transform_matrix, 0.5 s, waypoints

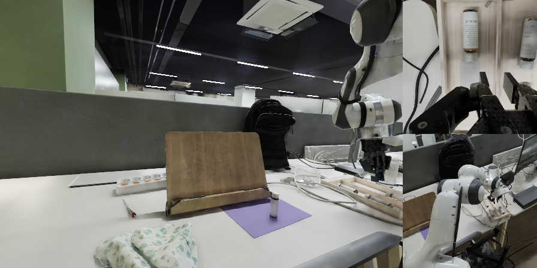R 361 -622 94, -15 -12 -98, 19 97 -15, 26. Camera 51 311 305, 92 -39 -10, -38 -92 5
matrix: -0.969 0.193 -0.153 0.361 0.212 0.970 -0.118 -0.622 0.126 -0.147 -0.981 0.094; gripper: 0.026

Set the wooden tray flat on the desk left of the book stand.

matrix: -0.986 0.164 -0.022 0.371 0.166 0.978 -0.128 -0.610 0.001 -0.129 -0.992 0.101
